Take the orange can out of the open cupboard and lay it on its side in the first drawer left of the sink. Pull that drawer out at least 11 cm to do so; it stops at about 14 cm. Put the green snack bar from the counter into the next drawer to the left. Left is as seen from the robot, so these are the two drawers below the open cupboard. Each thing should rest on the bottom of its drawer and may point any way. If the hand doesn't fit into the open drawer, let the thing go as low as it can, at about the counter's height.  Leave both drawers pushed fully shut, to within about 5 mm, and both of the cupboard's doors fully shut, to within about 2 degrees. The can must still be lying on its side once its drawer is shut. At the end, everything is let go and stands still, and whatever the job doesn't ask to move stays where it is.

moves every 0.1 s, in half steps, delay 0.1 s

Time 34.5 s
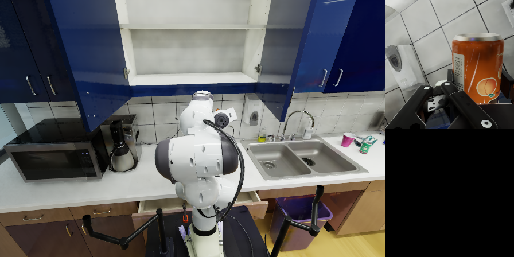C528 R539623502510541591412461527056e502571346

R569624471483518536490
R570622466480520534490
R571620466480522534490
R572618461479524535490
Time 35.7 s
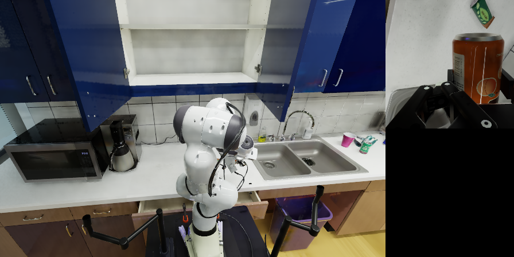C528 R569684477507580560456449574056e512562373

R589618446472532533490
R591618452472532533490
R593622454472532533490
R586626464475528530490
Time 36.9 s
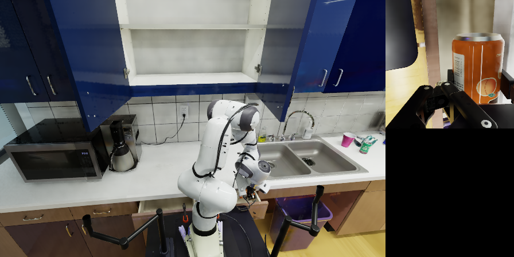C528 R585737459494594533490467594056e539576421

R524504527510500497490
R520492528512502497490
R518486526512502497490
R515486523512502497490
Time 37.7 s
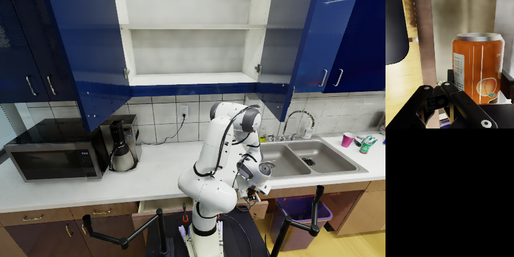C528 R589738462496593536490463593056e542579423

R499494502
R496496501
R496496499
R498496499
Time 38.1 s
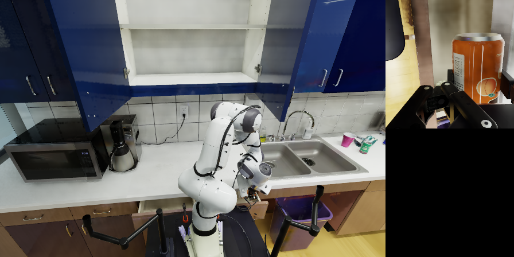C528 R589738462496593537490463592056e543579423

R498496499
R497496497
R497498497
R495500495
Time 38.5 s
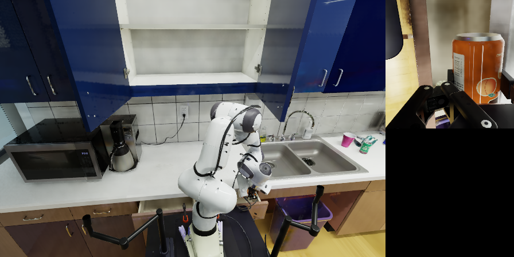C528 R589737463496593537490463592056e543578423

R495500495
R496500495
hold
hold
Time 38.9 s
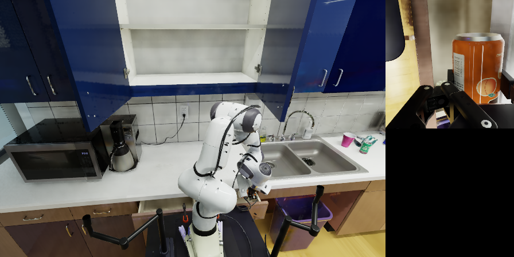C528 R588738462496593537490463592056e542578423

hold
hold
R500500500500500500518
R500500500500500500518
R500500500500500500518
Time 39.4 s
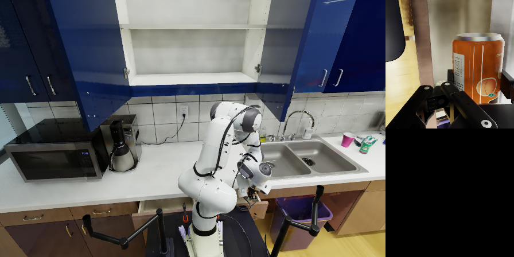C528 R588737462496593537490463592062e542578422

R500502500500500500512
R499504498
R497506497
R499506496
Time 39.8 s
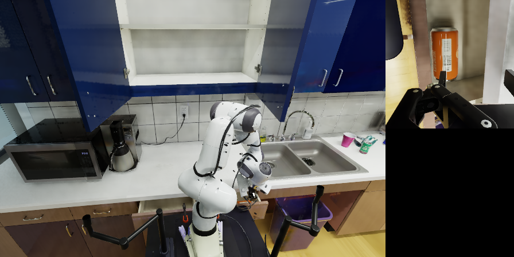C528 R588737462496593537490462592074e542578422

R499506498
R500504500
R500504500
R500504500
R500504500
R502504499
R502504499
R500504500
R500504500
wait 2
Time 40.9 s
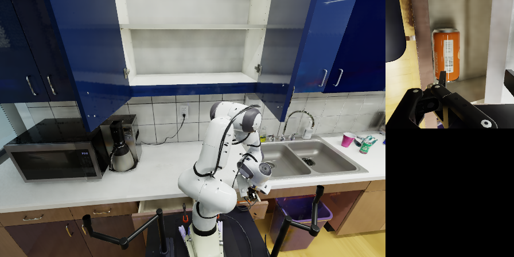C528 R588737462496593537490463592074e542578422

hold
R503500503
R503500503
R503500503
R503500503
R503500503
R503500503
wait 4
R517480481511494509500
R534458464522486519500
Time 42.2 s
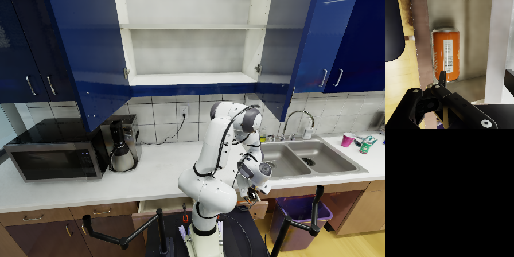C528 R588737462495592538490462592074e544578421

R555460435530482527475
R567464413535482530475
R565480405538482531460
R559500407536478532465
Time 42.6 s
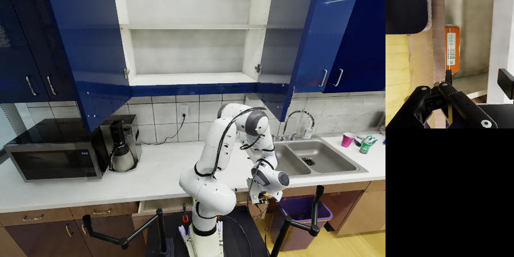C528 R597733452479583552488445583051e552579415

R548530418534476532460
R539556431532472533468
R526584451532472533474
R515604465532470535483
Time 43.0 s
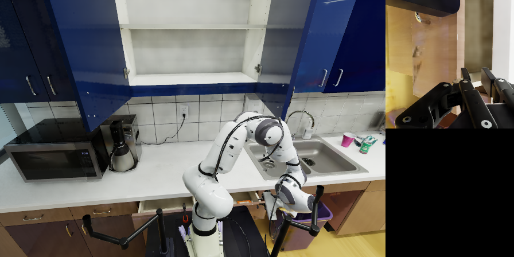C528 R605735441462567564490428569012e567590409

R504622478532470535490
R497632488533468537500
R495634504529472531495
R494632516526476528500
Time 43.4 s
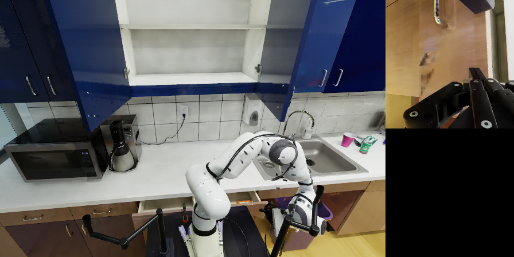C528 R605751439446549568494417555001e583612407

R496608530517482518500
R497584540510486512500
R498550546504490507500
R501522549502494506500
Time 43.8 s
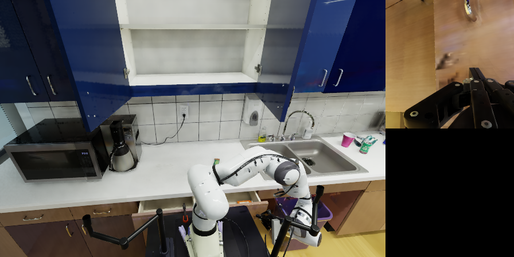C528 R603766444439540568496412548000e589631406

R503508549499496504500
R501504549497498505500
R497502565495500505500
R496502582495500505500
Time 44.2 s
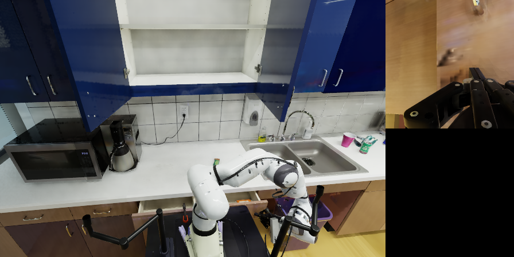C528 R603768449437539567495412546000e589635408

R493502604495502505500
R492502621493502506500
R491502631493504506500
R489502634493502506500
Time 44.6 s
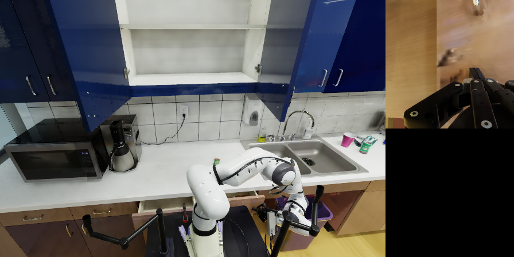C528 R601768462437539567495411546000e588636413

R493502616495504504500
R494502597495504504500
R497502571495504505500
R500502552493504506500
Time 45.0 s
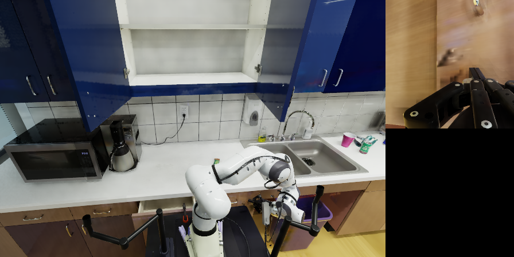C528 R600768477437539567494411546000e586636418

R501502533493504506500
R504502522493504506500
R504502515493504504500
R504502515495504504500
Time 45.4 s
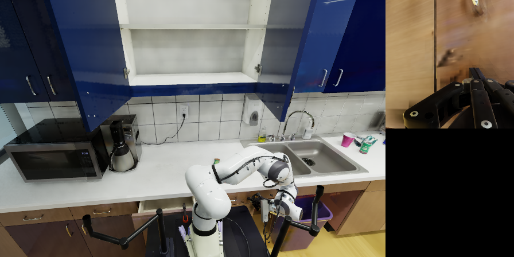C528 R599768479437539567495411546000e585637419

R504502515495504504500
R504502515495504504500
R504502515495502504500
R502502516495502504500
R502500516
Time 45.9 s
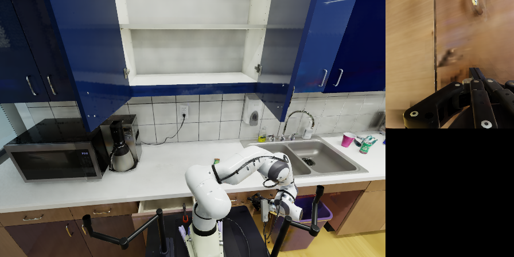C528 R599768479437539567497412548000e585637419

R502500516
R502500516
R502500516
R502500516
R502500499
R503498481
R526474445
R551452407500500500500
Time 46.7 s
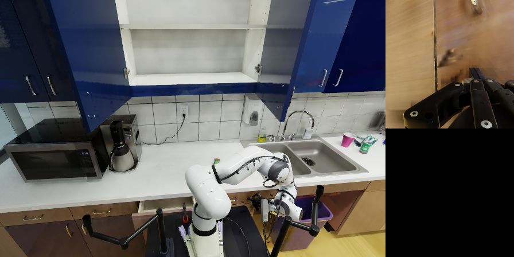C528 R600768479437539567497412548000e586636418

R558404401507500502500
R554358410514498506500
R542326433519498507500
R525314449519496507500
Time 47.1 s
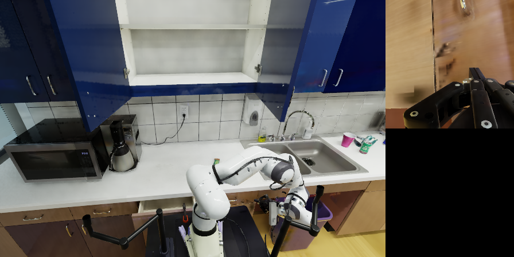C528 R611755468438534571499410543000e587631411

R510310462517494510500
R499310467517494510500
R494312472515496510500
R491314474515496510500
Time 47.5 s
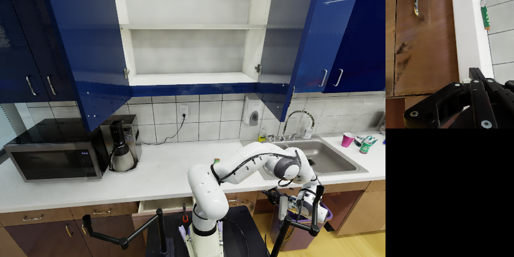C528 R617729466437524574501405532000e587619405

R488314478516498512500
R485312483518498512500
R484314488518498512500
R486314494518500512500
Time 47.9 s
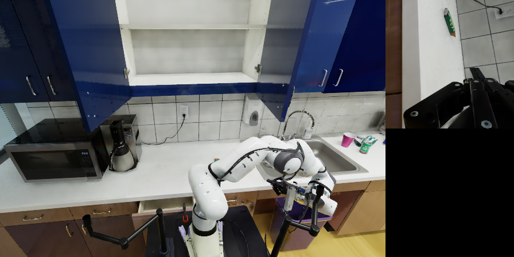C528 R619704466435514575504403522000e583608402

R487312497518500512500
R489312499518502512500
R489314499518502512500
R489316497520502513500
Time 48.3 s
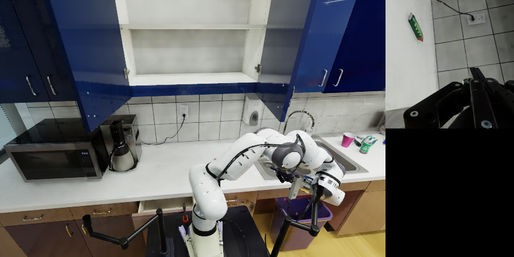C528 R621678468434504575508401512000e579598398

R489316497520502513500
R489318497520502513500
R491320496518502514500
R491320496518502512500
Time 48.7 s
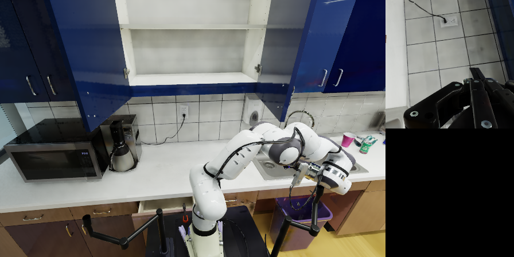C528 R622652470435493576512401501000e573591395

R491322496518502512500
R491322496518500512500
R488322495518500512500
R486324494518500512500
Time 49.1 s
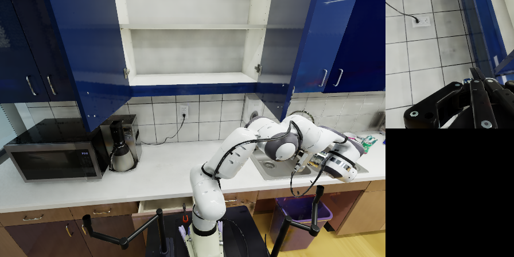C528 R624626472436482575516402490000e568584393

R480324489518498512500
R475326486518498512500
R475334484517498510500
R475344484515498510500
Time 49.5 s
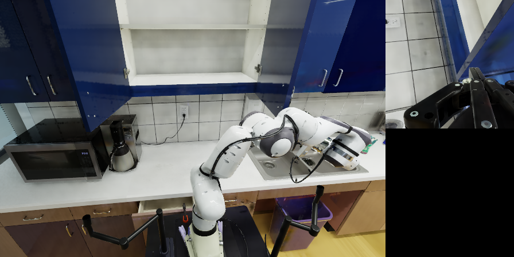C528 R623600472437471573520404479000e562579392

R464376483512500507500
R454404484509500504500
R441444483
R433470483502502501500
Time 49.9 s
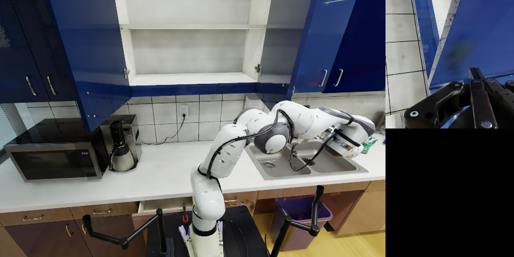C528 R620584472437467570520406473000e556575391

R427486485500502500500
R423494484499504498500
R415498486500504494500
R409504488499506490500
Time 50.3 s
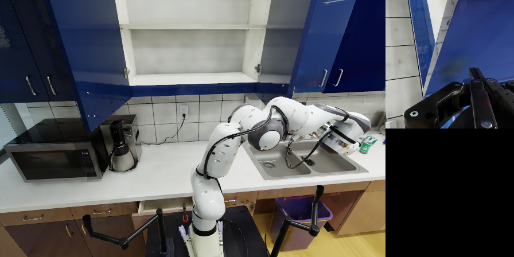C528 R613581472437466570520406472000e550571389

R396508493500506484500
R385510498498510478500
R358510512497512468500
R326510523497512459500
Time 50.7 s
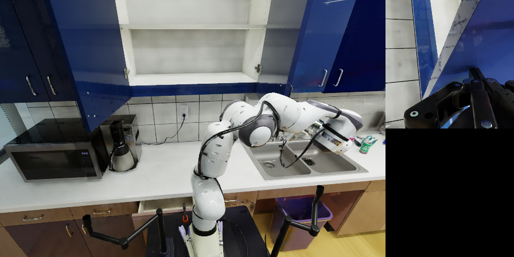C528 R602581472437470571512405471000e539566388

R305510539497512453500
R298510551499512451500
R302514565498512449500
R311520573498512449500
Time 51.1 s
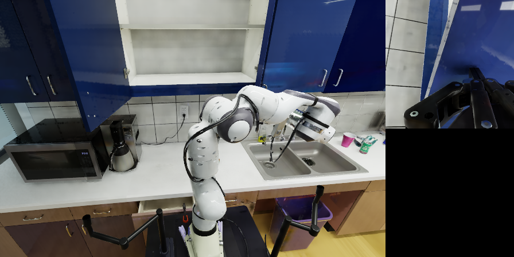C528 R579579480435483574491405469000e520562385

R323524582498510447500
R338524588500508446500e364512459
R355524598500506448500e395514465
R372522606502506448500
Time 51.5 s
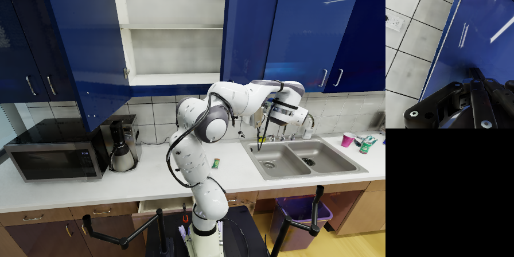C528 R556579496435500576466410471000e502562382

R390520613503502449500
R405518622503502451500
R430512615502500462500
R451508607503500474500
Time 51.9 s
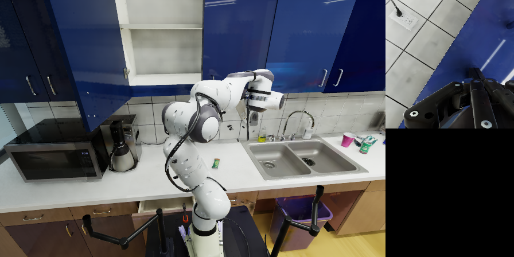C528 R539580515437514576447420471000e495563382

R473506588504500484500
R492506575504500491500
R504508559503498495500
R509508549e545492521
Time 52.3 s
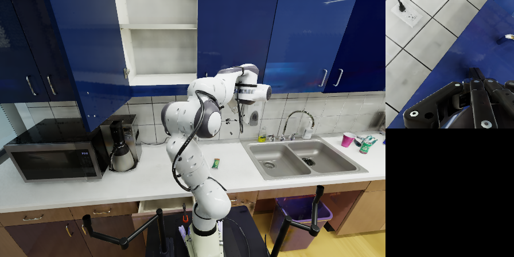C528 R534580527438517576443423471000e497563384

R511508532
R510508520503500495500
R510508512502500493500
R510508512502502493500
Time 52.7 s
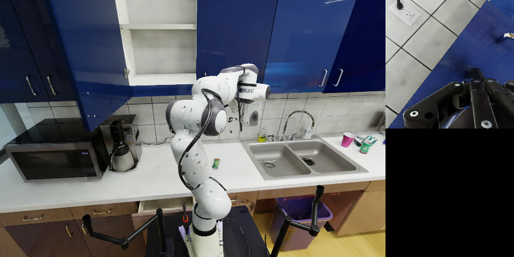C528 R534580529437516576444422470000e500562386

R510508512502502493500
R510508512502502493500
R510508512502502493500
R510508512502502493500
R510508512502502493500
R510508512502502493500
R510508512502502493500
R510508512502502493500
R510508512502502493500
R505504496502502493500
R500500479502502493500
R506530453488498487500
R511564426474496480500
R522604423460492476514
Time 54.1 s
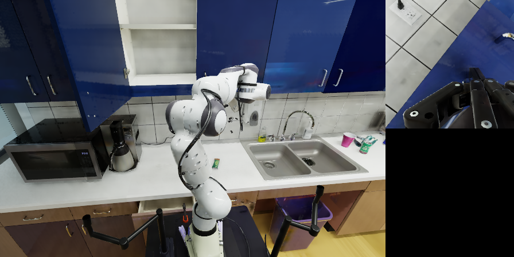C528 R535581527437521575442424472000e500562386

R533626431452492478514
R543638447449492479524
R551644459447490479514
R554646469447490479526
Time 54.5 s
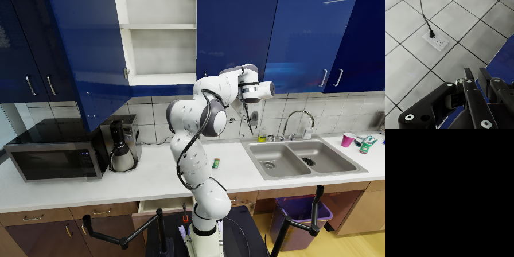C528 R540599519438544565434426487022e502562387

R558642476447488479518
R558642484447490479525
R559642490448492477515
R551648498451496474529
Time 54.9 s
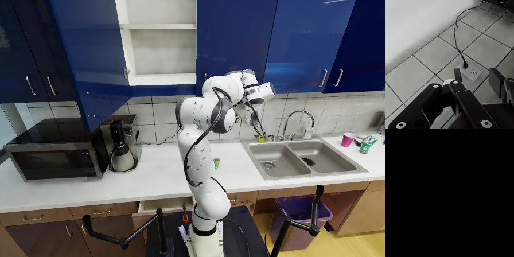C528 R547621516441565548427432502049e510562392

R547650504453496473520
R536654509455500471512
R528654513459500470500
R516654520462502467500
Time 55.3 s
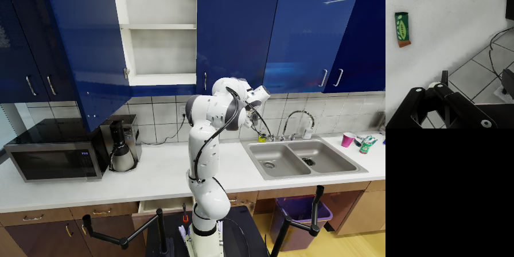C528 R551643518451581531418445515069e520563399

R507654525466504466500
R498654530470506465500
R491656529473508464500
R489658528475508463500
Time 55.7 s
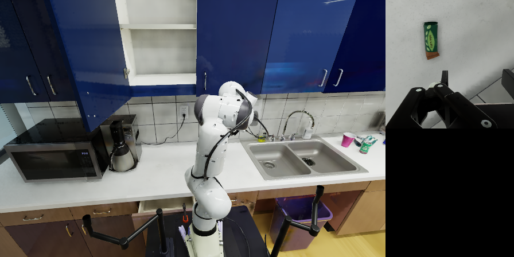C528 R551665524466592519411462525069e528567407

R487658527475508463500e533536574
R487658527477508463500e527542584
R487658528477508463500
R490654530477508463500
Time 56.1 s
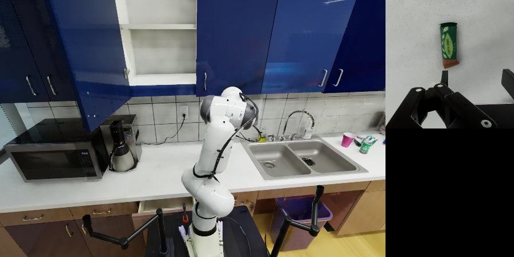C528 R547688529483598509407481533069e533573418

R493652535477508463500
R504606528484506471500
R512562520491504482500
R521522509495502489500
